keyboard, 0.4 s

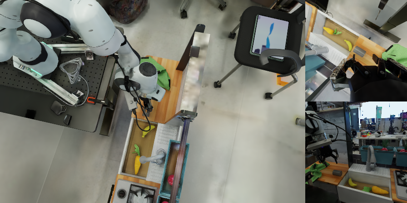R -41 1128 206, -6 97 -24, -32 21 93, 66. Camera 1227, 0 98 19, 100 0 0

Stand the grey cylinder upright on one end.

> d4 f3 w9 k6 q13 j9
